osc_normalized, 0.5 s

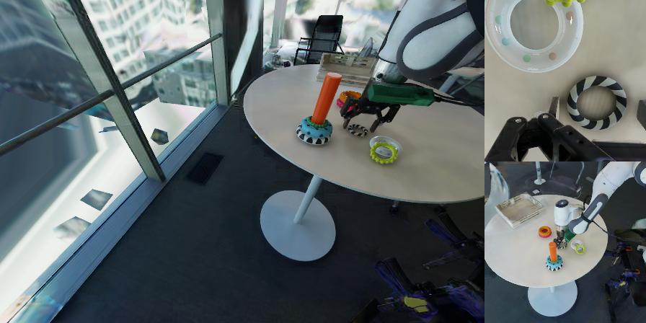R 585 -146 9, 0 0 -100, 70 72 0, 82. Camera 356 454 378, 59 -37 -72, -52 -85 1

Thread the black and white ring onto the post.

[-0.004, 0.000, 0.001, 0.000, 0.000, 0.000, 0.12]
